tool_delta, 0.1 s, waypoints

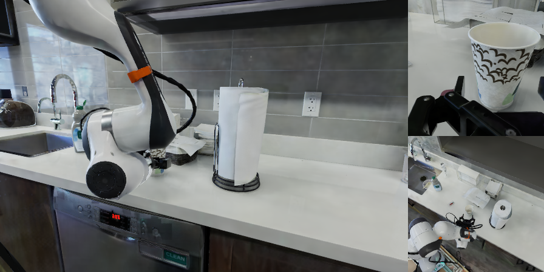R -177 241 656, -3 24 97, 100 2 3, 88. Camera 312, 1 22 97, 100 -3 0

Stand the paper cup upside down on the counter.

R492506558498502498499
